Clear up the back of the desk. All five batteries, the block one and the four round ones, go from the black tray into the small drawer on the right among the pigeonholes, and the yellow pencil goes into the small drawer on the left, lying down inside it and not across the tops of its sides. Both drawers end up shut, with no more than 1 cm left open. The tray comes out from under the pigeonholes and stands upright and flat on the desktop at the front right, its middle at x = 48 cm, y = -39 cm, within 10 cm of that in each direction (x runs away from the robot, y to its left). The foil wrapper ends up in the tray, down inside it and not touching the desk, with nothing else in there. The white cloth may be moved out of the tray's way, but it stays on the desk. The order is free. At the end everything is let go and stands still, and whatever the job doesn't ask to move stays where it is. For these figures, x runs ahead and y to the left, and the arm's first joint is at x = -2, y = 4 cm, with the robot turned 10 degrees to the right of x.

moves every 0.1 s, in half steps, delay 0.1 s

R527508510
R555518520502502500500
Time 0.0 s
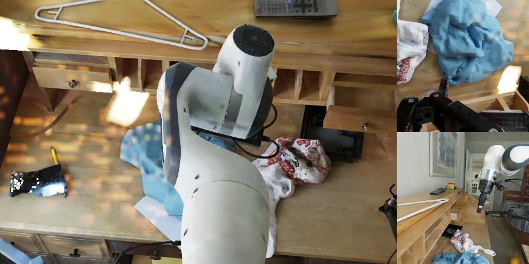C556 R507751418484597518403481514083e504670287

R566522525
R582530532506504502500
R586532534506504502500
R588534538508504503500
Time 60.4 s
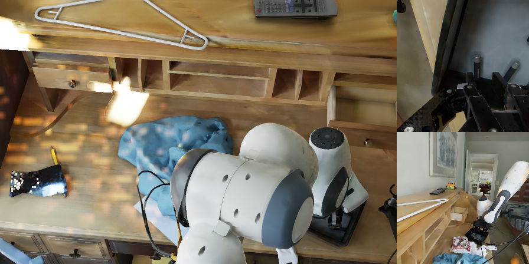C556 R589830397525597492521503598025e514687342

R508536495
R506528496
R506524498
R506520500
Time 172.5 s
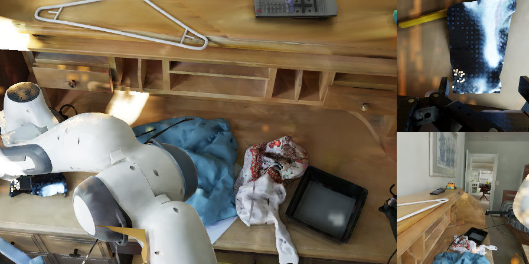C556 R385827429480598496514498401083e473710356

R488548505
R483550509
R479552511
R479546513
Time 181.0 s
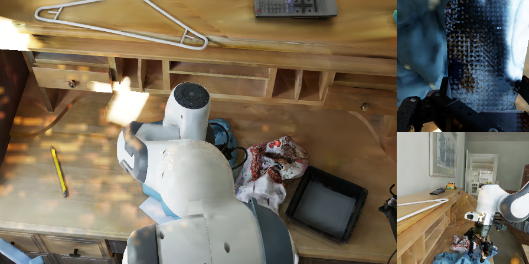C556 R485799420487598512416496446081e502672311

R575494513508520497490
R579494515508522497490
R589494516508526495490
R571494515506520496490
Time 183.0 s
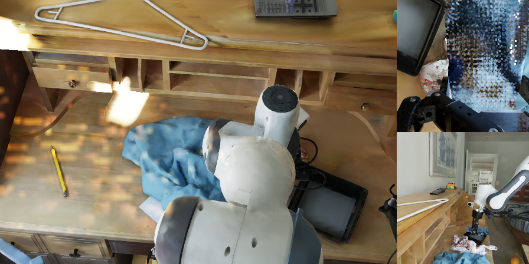C556 R543800421505599515400505502081e511673316

R577522513516520495490
R581522512519520493490
R592524510520524493490
R576520509516518495490
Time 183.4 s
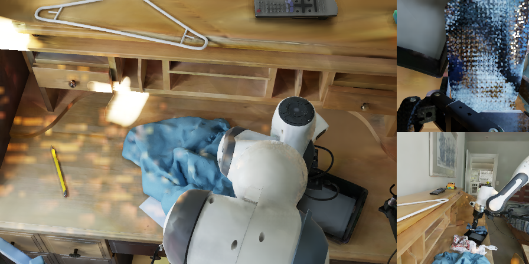C556 R556803421510597522401506515081e514674318

R578524507519518493490
R582524510520520493490
R592528508522524494490
R574524507518520495490
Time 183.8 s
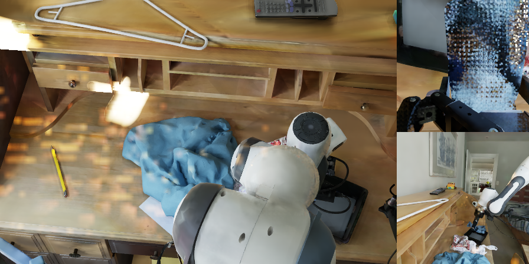C556 R567805420515595529404508525081e517675320

R578530507518520495490
R578532507520520495490
R578532507520520493490
R574534505519516493490
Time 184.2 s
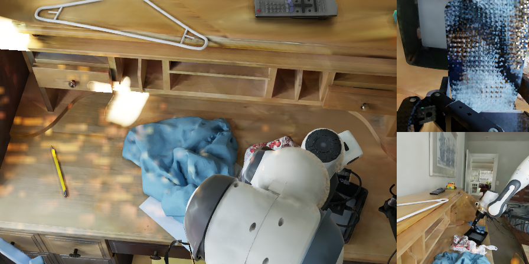C556 R577808419519592534407507535081e520677323

R554526508513508493490
R541528511510504495490
R533526512508502495490
R531526514508502495490
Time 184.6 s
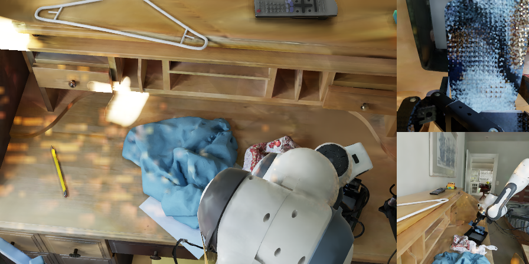C556 R583812418523590537409506542081e525679326

R531526514506502494490
R529526514506502494490
R529524516506500494490
R529522516506500494490
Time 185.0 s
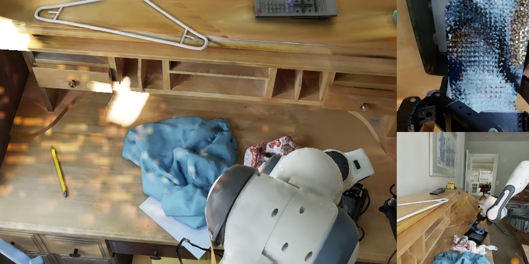C556 R585815417524589538410505544081e527681328

R531522516506500494490
R529518516504500494490
R525514518504500494490
R521508519504498494490
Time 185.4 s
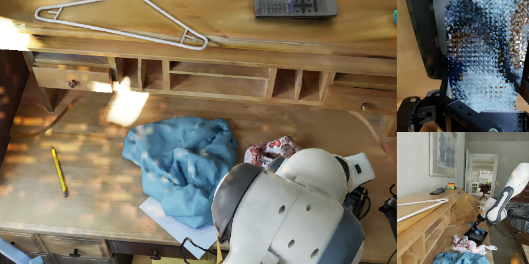C556 R587818417525589539411505546081e530683329

R521506517504498494490
R519504517504498496490
R519504515
R517506513
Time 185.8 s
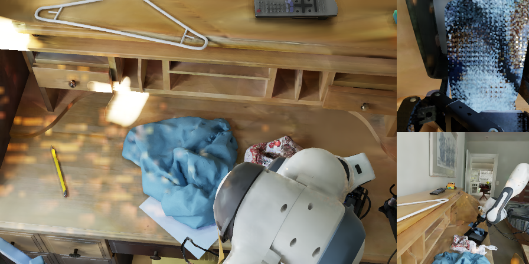C556 R587818418526588540411505546081e530683330

R513506509
R506504506
hold
hold
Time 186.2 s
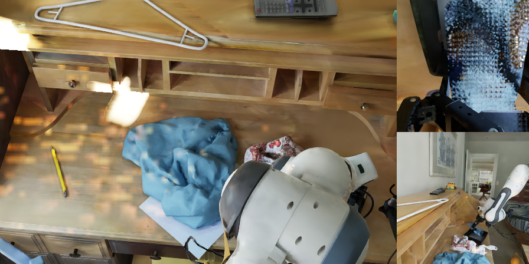C556 R590819419526587541411506545081e532685331

R498496500
R498496498
R498496496
R498498496
R498498496
R498498496
R498498496
R498496496
R498498496
R498498496
R498498496
R498498498
R498498498
R498498498
R498498498
hold
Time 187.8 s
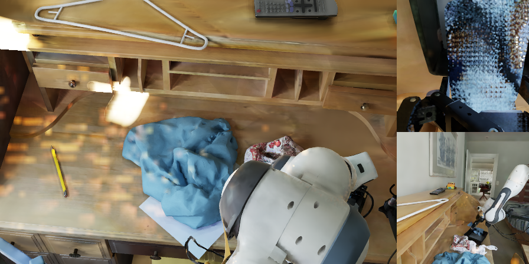C556 R590819419526587541411506545081e532685331

hold
hold
hold
R494526496
R493550491
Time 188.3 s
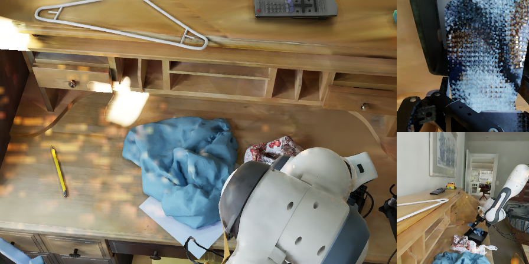C556 R589818419526587541411506545081e532685331

R491568489500498500490
R492576493
R496572498
R502554502
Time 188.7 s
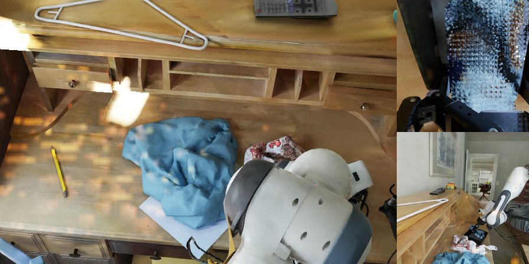C556 R587825416526588540411505545081e534687333

R504546506496496500490
R503540508492496501490
R505536510488496503490
R505536510486496505490
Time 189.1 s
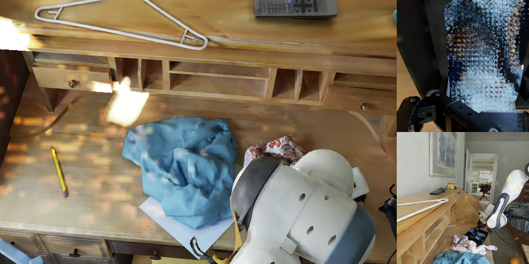C556 R586830415525589539411506545081e536689336

R507530513490498503490
R507530513485498507490
R507534509479500509490
R507536509473500512490
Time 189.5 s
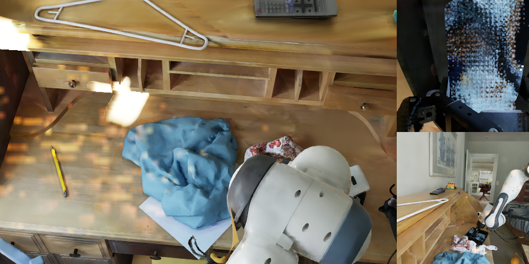C556 R586833414522592533410505544081e535690337

R507530513477500508490
R507522517486500505490
R509520515492500501490
R509520511
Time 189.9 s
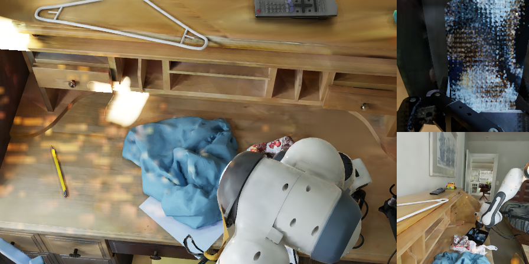C556 R586835414517595524409506542081e532690340

R509520509
R509520509
R507516511
R505512510
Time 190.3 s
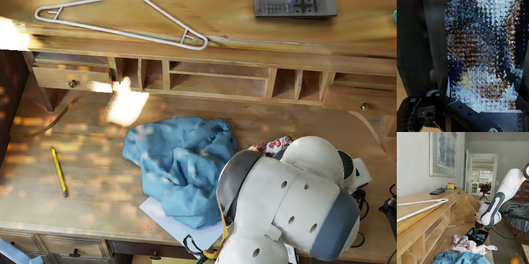C556 R586836415517596523409506542081e532691341

R504506506
hold
hold
R498496498
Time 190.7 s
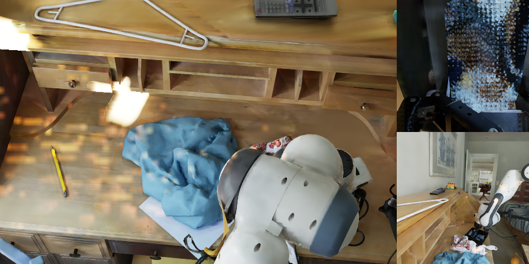C556 R587838416517596522410507542081e532692343

R498496498
R498496498
R498496498
R498496498
R498496498
R498496498
R498496498
R498496498
R498496498
R498496498
R498496498
R496498498
R496498496
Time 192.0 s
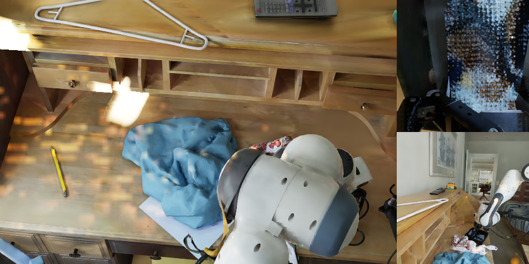C556 R587837416517596523410506542081e532692343

R496500496
R496500496
hold
hold
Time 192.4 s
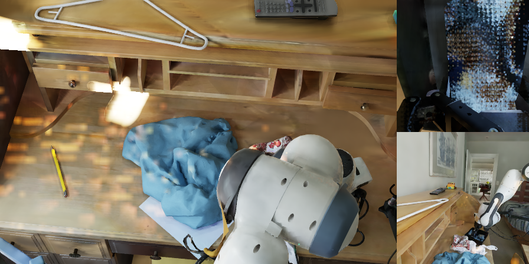C556 R587837416517596522410506542081e532692342

hold
hold
hold
R500500502500500500514
hold
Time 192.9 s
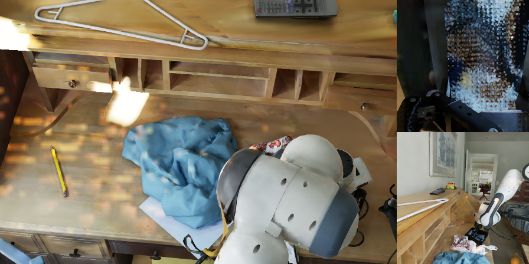C556 R587837415517596522410506542081e532692342

hold
hold
hold
hold
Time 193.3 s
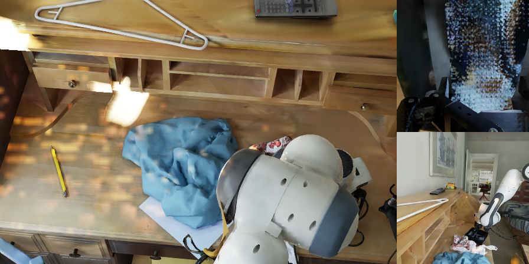C556 R587837415517596522410506542083e531691342

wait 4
R495462492
R487426483
R470386476496500502500
R452360467492500503500
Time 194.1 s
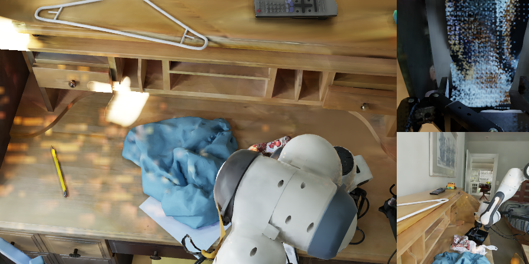C556 R586833416517596522410506543083e529689339

R418364462488500503460
R390378460484502501460
R382432460490502497460
R390476464499502492464
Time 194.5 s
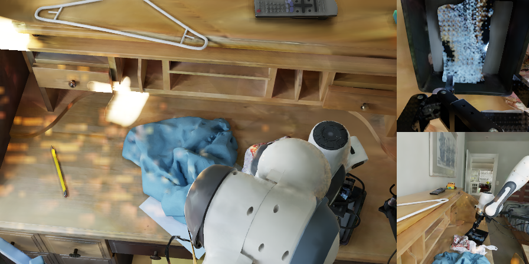C556 R576814413516597516410508542066e519679327

R410510466503500490473
R434524471505500490483
R463532485507498492492
R482532497508498495500
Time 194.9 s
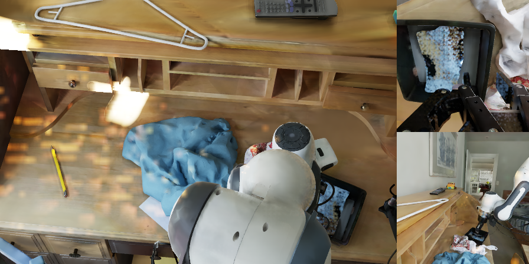C556 R561814408521597515411513543035e515675320

R496532504506498496500
R501534508506498496500
R503534510504498496500
R503534512504498496500
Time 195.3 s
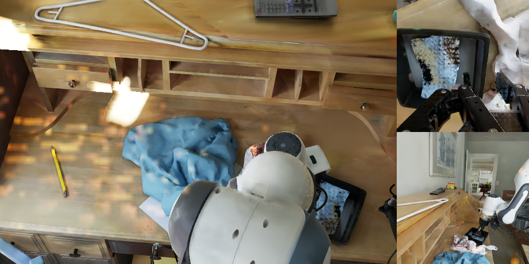C556 R560816407522596517411512544035e515675320

R501534512
R501534514504496496500
R503532514504496496500
R503526512
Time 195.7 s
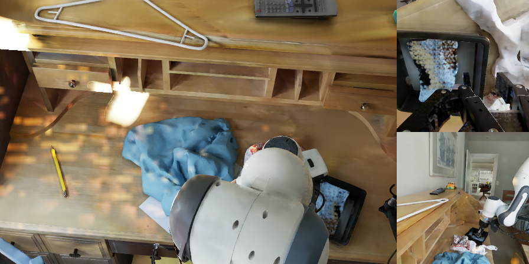C556 R559819408522596518411513544035e515676323

R505520512
R505514512
R505510512
R505510512
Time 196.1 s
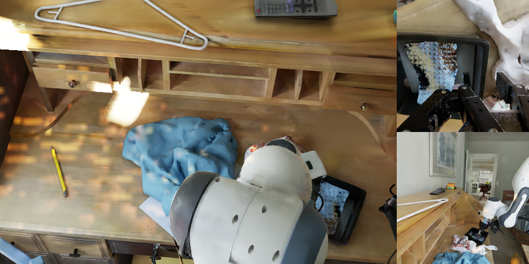C556 R559821408523596518411513544035e515677325

R505510512
R505510510
R503508508
R504504506
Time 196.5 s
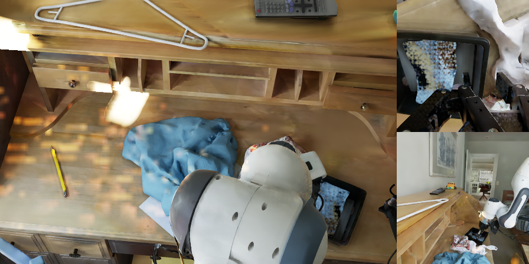C556 R559822408523595519411513543035e515678326

R502502506
R502498502
hold
hold
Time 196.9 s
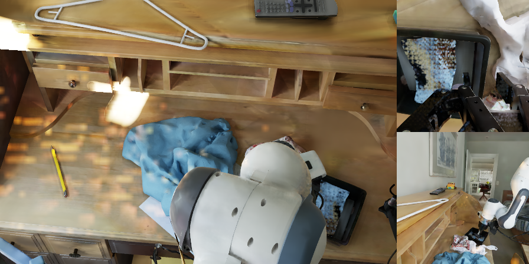C556 R560822409523595520411513543035e515678328

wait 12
R491502489500502502493
R481506481500502502493
R485520483500502500495
R493528491
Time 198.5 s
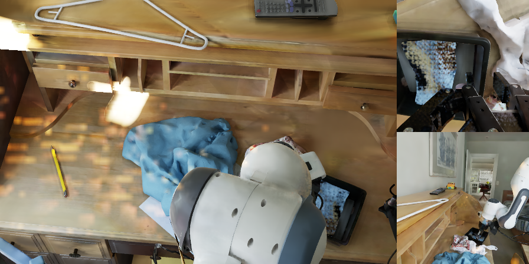C556 R559823408524595519411514543027e515678328

R498534500
R504534506
R505536508
R507534511
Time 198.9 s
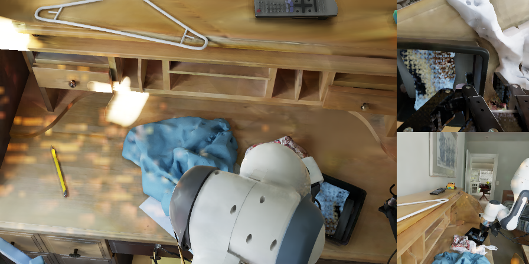C556 R558825407523595519411513544027e515679329

R509534513
R511528515
R511526517
R513526517
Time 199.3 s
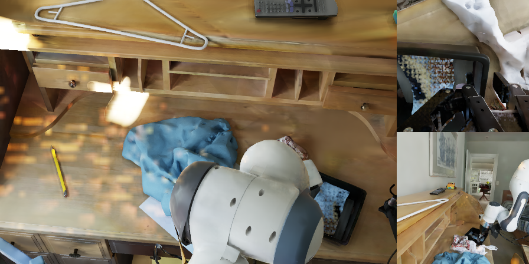C556 R558828407523595519411513543027e515680332

R511526515
R511524515
R511522513
R511518513
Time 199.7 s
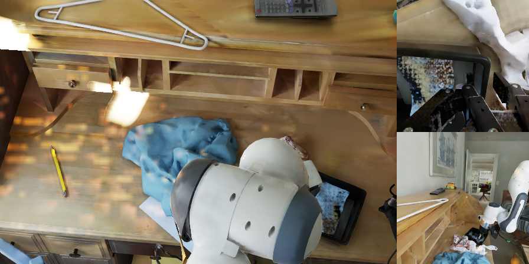C556 R559830407523595519411513543027e515681333

R509516513
R509514513
R509514513
R507512511
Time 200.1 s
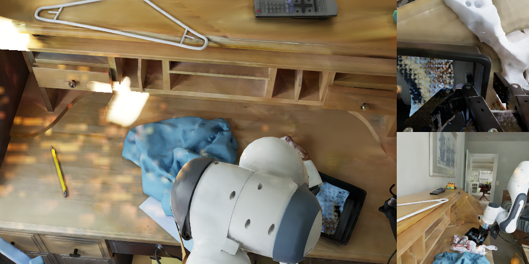C556 R559830408524595519411513543027e515682335

R506510506
R504506504
hold
hold
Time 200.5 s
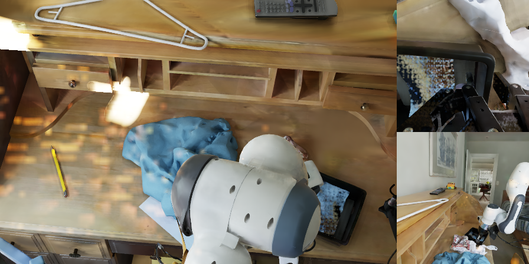C556 R560832409524595519411514544027e515683337

R496496500
R496496500
R496496498
R498496498
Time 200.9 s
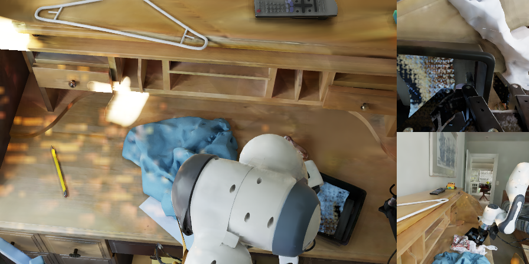C556 R560832409524595519411513544027e515683337

R498496498
R498496498
R498496498
R498496498
R498496498
R498496498
R498498498
R498498496
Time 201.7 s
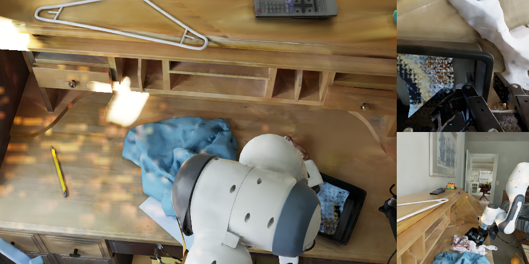C556 R560832409524595520411513544027e515683337

R498500496
R498500496
R498500494
R498500496498500502473
R500502496498500500473
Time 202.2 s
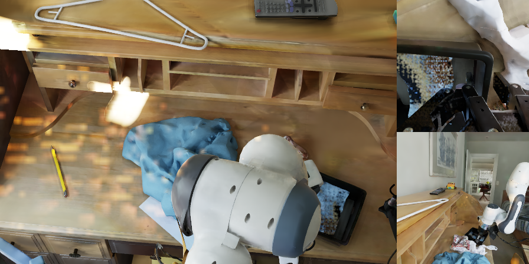C556 R560832409524595520411513544026e515683337

R502502498498500500476
R502500496498500500486
R502500498498500500493
R502500498498500500494
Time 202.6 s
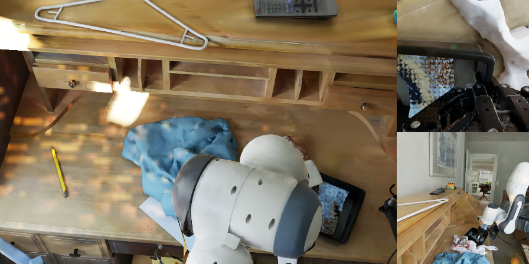C556 R560832409523595520411513543007e515683336

R502500498498500500494
hold
hold
hold
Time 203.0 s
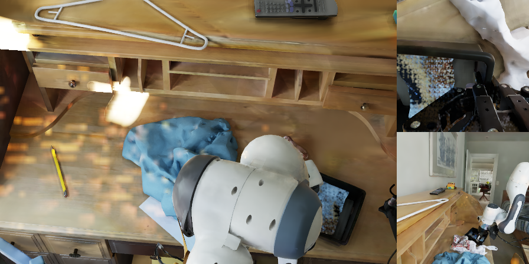C556 R560832409523595519411513543007e516683336

R522498501
R542494503
R570494505
R592494510
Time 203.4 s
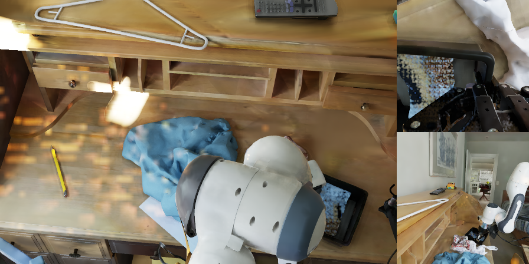C556 R562831408523596518411513543007e517683335

R577496513
R575500519
R565506522
R559510524
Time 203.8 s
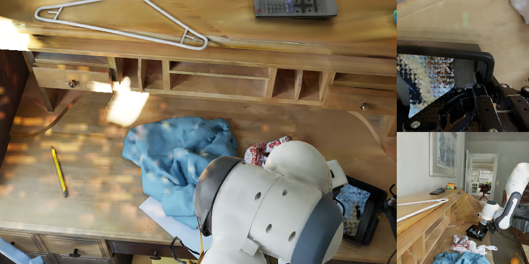C556 R574829407523596518411513544007e523683334

R547512523
R540514527
R534516528
R530516530
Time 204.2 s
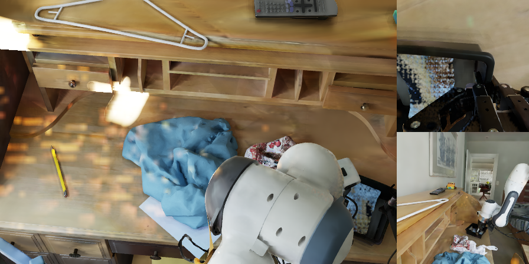C556 R580829408523596518411513544007e527684333

R528516530502502500494
R524514528
R524516526
R524518524
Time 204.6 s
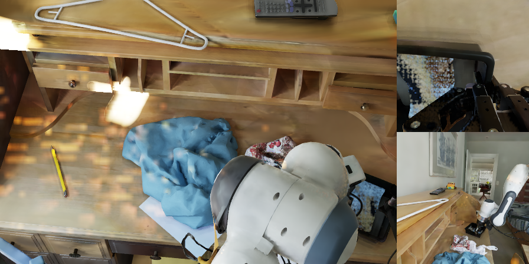C556 R583829410523596518411513544007e529685334

R525520522500498498494
R523520522
R519518519
R515516519
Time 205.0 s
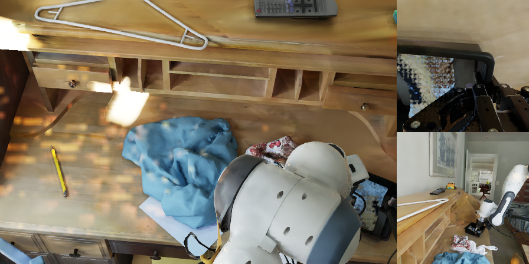C556 R586830411523596518411513544007e530686335

R511514517
R509514517
R509514517
R509514515
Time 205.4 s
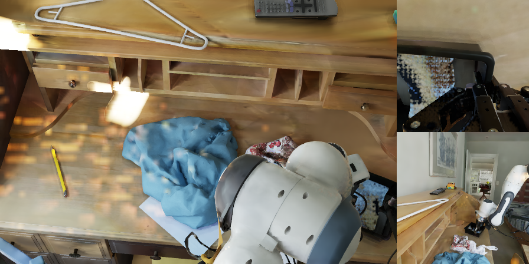C556 R586830411523596518411513544007e531687336

R507512515
R505510510
R501504508
R500502504
